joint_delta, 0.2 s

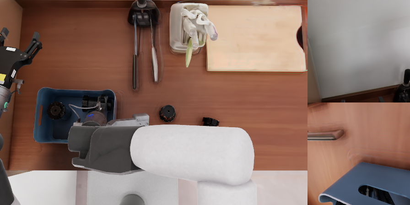R joints 96 1 -127 -89 -85 -49 22, 438 48 43, 44 6 -90, -90 10 -43, 40. L joints -11 8 0 -117 -8 50 -7, 571 207 288, 96 -16 -23, -17 -99 0, 70. Camera 320 -111 849, 16 0 -99, 0 -100 0

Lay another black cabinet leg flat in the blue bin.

R475504506511487498502460
